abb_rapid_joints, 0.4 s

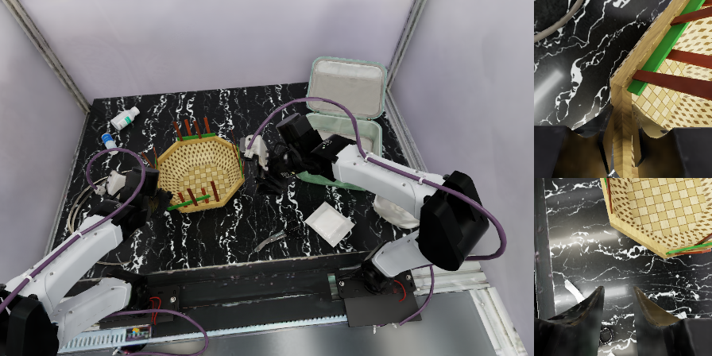R joints 38 80 59 -26 -35 -31, 227 -21 165, 9 79 -60, 99 -12 -1, 29. L joints -21 56 29 -25 -21 -74, 257 239 89, 67 13 -73, 67 -53 52, 18. Camera -179 -18 848, 53 -3 -85, -9 -100 -1
T_ROB_R: MoveAbsJ [37.5,80.1,58.5,-26.2,-35.3,-31.0], vmax, fine, tool0;
T_ROB_R: g_MoveTo 29.5;
T_ROB_L: MoveAbsJ [-21.4,56.1,29.4,-25.0,-20.9,-74.4], vmax, fine, tool0;
T_ROB_L: g_MoveTo 17.7;

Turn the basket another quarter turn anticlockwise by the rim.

T_ROB_R: g_MoveTo 30.1;
T_ROB_L: MoveAbsJ [-21.3,57.9,27.6,-21.6,-24.0,-74.4], vmax, fine, tool0;
T_ROB_L: g_MoveTo 0.0;
